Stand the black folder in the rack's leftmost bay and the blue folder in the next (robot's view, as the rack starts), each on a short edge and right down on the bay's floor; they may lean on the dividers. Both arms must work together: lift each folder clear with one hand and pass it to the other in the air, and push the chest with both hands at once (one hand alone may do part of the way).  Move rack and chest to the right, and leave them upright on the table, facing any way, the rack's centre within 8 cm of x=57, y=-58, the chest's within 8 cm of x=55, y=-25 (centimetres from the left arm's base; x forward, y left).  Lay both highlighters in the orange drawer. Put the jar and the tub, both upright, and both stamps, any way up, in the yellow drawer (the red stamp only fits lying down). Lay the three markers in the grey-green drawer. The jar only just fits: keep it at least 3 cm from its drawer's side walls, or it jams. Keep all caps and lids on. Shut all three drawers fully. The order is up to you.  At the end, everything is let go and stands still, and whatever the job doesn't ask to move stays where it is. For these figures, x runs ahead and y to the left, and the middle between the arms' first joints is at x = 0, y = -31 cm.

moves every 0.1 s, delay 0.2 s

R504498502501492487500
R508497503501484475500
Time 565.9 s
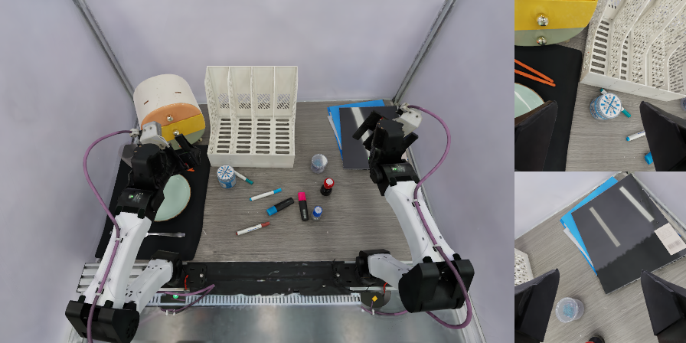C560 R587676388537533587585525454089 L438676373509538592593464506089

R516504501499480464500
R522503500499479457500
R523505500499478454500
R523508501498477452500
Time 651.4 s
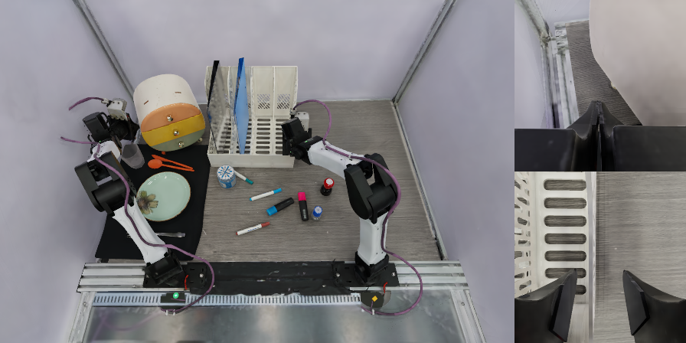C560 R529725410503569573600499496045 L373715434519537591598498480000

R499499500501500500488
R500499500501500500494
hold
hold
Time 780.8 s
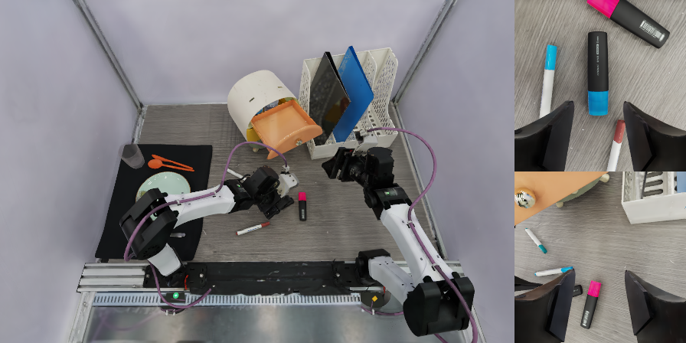C560 R553694373462543582590538522054 L508727351556578529548499412053

R501497502 L499500498
hold
hold
hold
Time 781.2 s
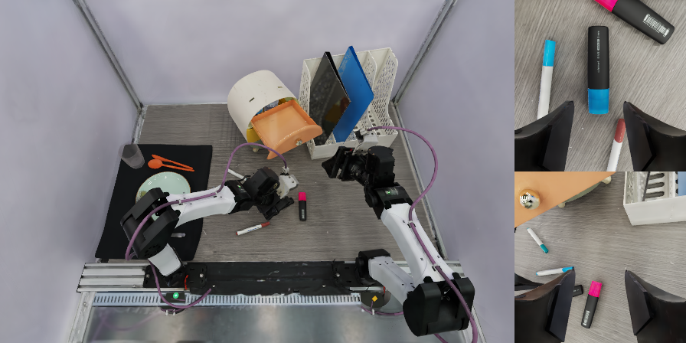C560 R553693373461543582590538523054 L507728350554579529548499412053

hold
hold
hold
hold
hold
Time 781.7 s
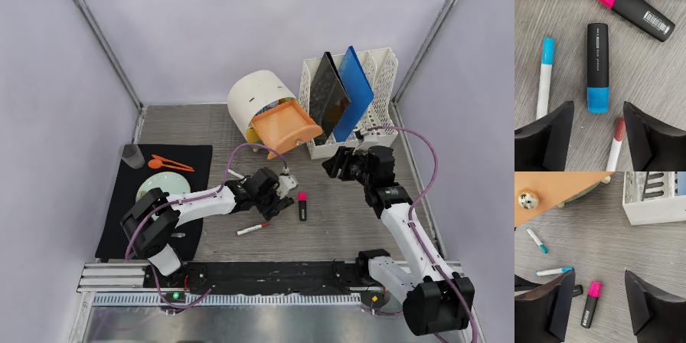C560 R553693373461543582590538523054 L507728350554579528548499412053

L514499507503500496500
L526500513505500493500
L530509516505500493500
L530517518504500495500
L523516517503499497500
L518513515502499498500
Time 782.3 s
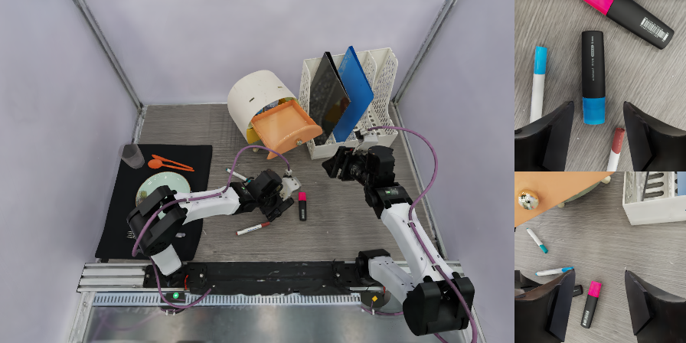C560 R553693373461543582590538523054 L510733350555579528547499412053

L513507512502499498500
L510506509
L506506507
L504506505
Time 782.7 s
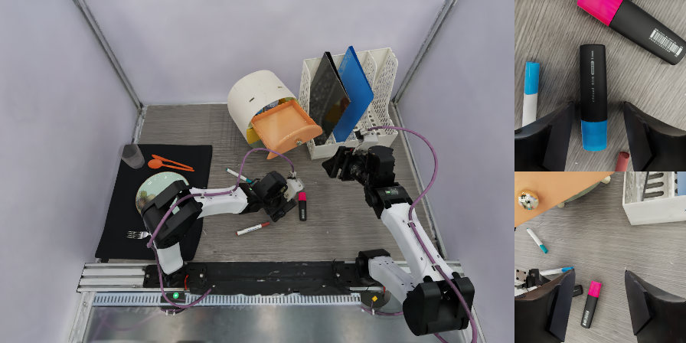C560 R553693373461543582590538523054 L514738352554579528547499412053

L502506504
L501506503
L501506503
L501506502
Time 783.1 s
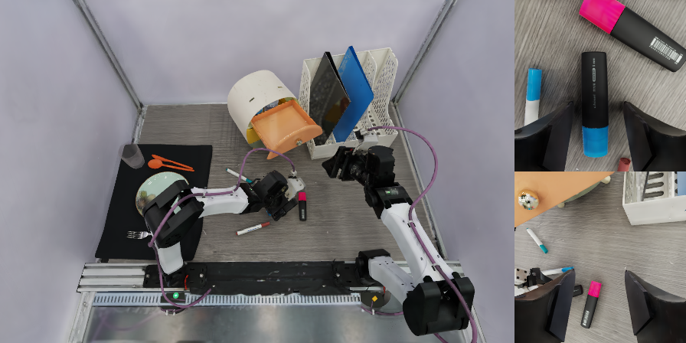C560 R553693373461543582590538523054 L515738353555578529547499412053

L499506501
L498506500498500502500
L496506499498500503500
L496506498498500503500
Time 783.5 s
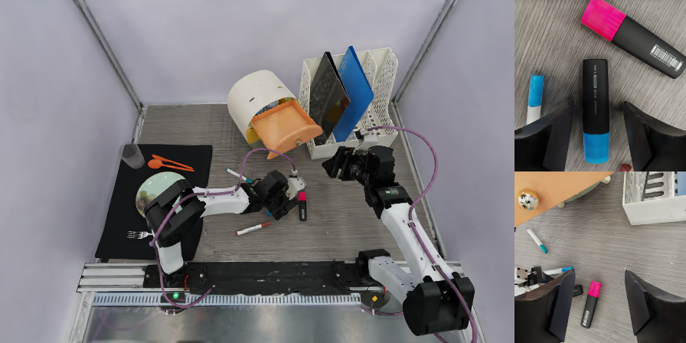C560 R553693373461543582590538523054 L516738354557577530547500412053

L495506496498500503500
L494506496498500503500
L494506497498500503500
L494506497498500503460
L494506497498500503460
